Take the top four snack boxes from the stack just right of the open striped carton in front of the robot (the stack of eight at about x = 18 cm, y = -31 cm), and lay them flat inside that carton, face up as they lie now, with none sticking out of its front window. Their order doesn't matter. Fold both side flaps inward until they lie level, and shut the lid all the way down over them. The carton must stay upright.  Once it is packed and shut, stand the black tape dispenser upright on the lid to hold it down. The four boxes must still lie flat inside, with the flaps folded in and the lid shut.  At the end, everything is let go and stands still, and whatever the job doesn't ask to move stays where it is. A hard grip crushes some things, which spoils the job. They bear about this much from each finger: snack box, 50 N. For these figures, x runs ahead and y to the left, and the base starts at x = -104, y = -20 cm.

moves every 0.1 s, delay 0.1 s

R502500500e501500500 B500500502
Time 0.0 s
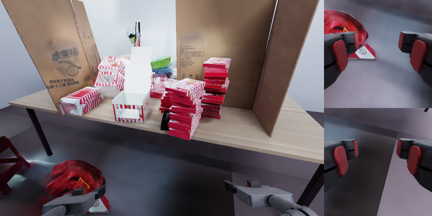C527 R606694395502566575600499498106e611638246 L395708399498565576600500502106e392640245 E500526

R505499502501501501500e505499499 L504499501
R511498502502502501500e511499497 L504499502
R518497502502503501500e518497496 L502500501
R524497502503503502500e523496495 L502500501
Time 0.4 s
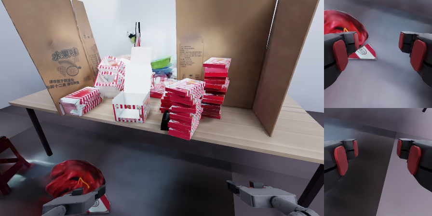C527 R610694395504565575600500496106e615638244 L395708399498564576600500502106e392640245 E500526

R529496502503503502500e528494492 L503499501
R532496501503504502500e533491491 L502499501
R535494500504504503500e538487489
R537493498504504504500e541484487
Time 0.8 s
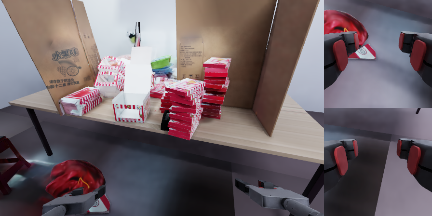C527 R622692395505562578600503491106e628634241 L395708399498564576600500502106e392640245 E500526

R538492496504504505500e544479486
R538491494503503505500e546474485
R537491490502502506500e546468485
R537490488502502507500e546463485
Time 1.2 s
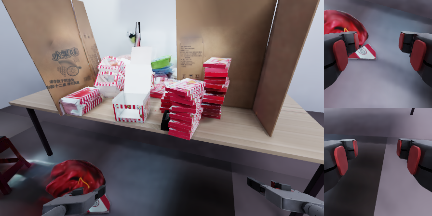C527 R638689393505558581598511486106e646624235 L395708399498564576600500502106e392640245 E500526

R535489485501502508500e544457486
R533488483500502508500e542451488
R531488480498502509500e539446490
R528487477497502510500e535441492
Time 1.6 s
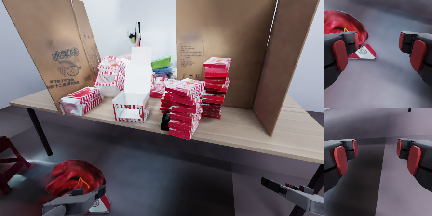C527 R652684386500558582596523483106e664605229 L395708399498564576600500502106e392640245 E500526

R527486475496503510500e530437494
R524486473494503510500e524433498
R523484472493503511500e519431502
R521482472492504511500e512430505
